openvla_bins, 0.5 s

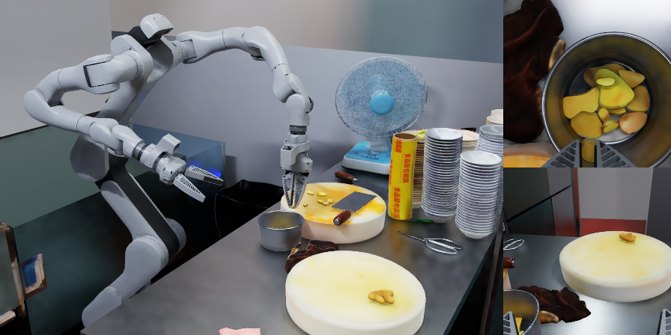R -125 68 1669, 87 46 -17, -35 34 -87, 119. L 140 122 1829, -5 98 19, -90 -12 42, 10. Camera 875, 0 -94 -34

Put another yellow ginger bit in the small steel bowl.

128 128 128 128 128 128 253 110 185 123 122 79 118 0
